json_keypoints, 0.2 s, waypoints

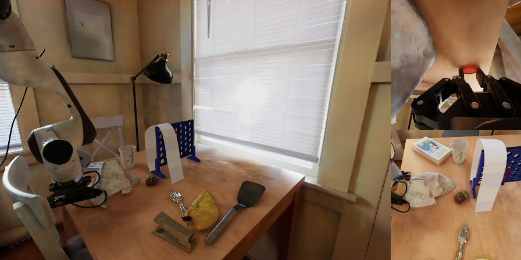R 329 348 16, 18 68 -71, -96 26 0, 30. Camera 174 -503 434, 70 68 -23, 70 -71 0
{"arm": {"points": [306.6, 266.3, 100.5, 352.8, 341.7, 15.6, 304.5, 355.0, 15.8]}}

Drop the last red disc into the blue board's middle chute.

{"arm": {"points": [304.8, 265.4, 101.6, 336.6, 344.7, 16.8, 317.1, 350.1, 16.9]}}
